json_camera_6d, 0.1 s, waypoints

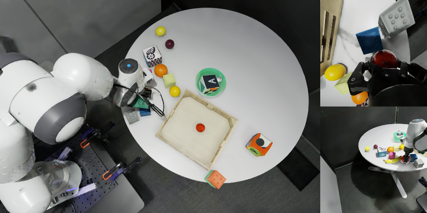R -111 -47 1108, 1 30 96, -99 -14 5, 77. Camera 1063, -1 -30 -95
{"arm": {"position": [-0.111, -0.047, 1.108], "rotation": [-0.146, 0.946, -0.291, -0.989, -0.136, 0.053], "gripper": 0.077}}

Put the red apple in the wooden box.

{"arm": {"position": [-0.118, -0.045, 1.093], "rotation": [-0.155, 0.945, -0.289, -0.988, -0.145, 0.056], "gripper": 0.037}}
